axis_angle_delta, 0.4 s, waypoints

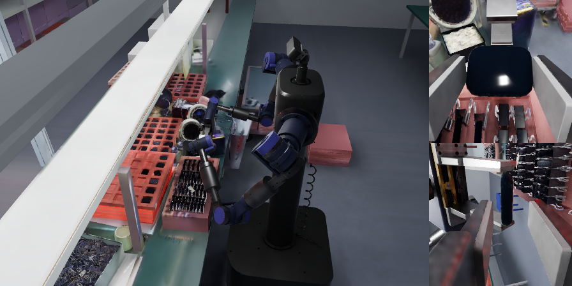R 396 -146 121, 1 97 -26, 0 -26 -97, 23. L 399 -98 118, -2 -85 -52, -100 2 -1, 44. Camera 108 1551 1277, 12 -82 -56, -99 -14 0

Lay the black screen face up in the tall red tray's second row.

right position: 0.0 -1.8 0.5; rotation: -0.01 -1.00 -0.01 0.1; gripper: 2.2
left position: 3.2 2.2 -0.2; rotation: 0.12 0.13 0.98 10.4; gripper: 3.7
